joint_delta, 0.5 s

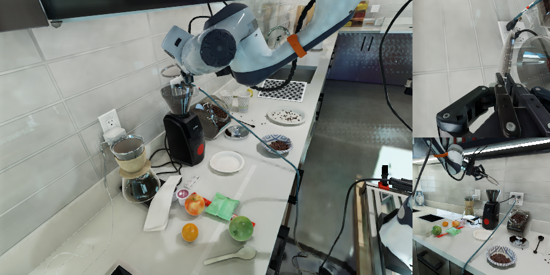R joints -12 8 17 -110 -98 137 23, 743 -71 444, 73 -62 -28, -22 18 -96, 9. Camera 302 529 622, 43 -72 -55, -88 -48 -7

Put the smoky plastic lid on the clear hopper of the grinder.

R507544498533483489512491
